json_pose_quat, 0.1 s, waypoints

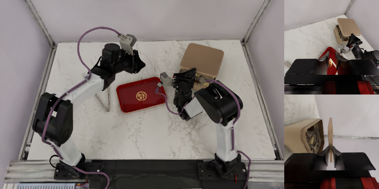R 444 -211 118, 97 -22 -5, 5 3 100, 13. L 430 36 201, 66 -66 -36, -59 -75 30, 22. Camera -169 7 955, 50 3 -86, 0 -100 -3
{"right": {"position": [0.444, -0.211, 0.118], "rotation": [0.549, 0.555, 0.463, 0.419], "gripper": 0.013}, "left": {"position": [0.430, 0.036, 0.201], "rotation": [0.299, 0.802, -0.186, 0.482], "gripper": 0.022}}

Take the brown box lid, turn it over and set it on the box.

{"right": {"position": [0.441, -0.214, 0.108], "rotation": [0.554, 0.556, 0.460, 0.415], "gripper": 0.000}, "left": {"rotation": [0.300, 0.802, -0.185, 0.481]}}
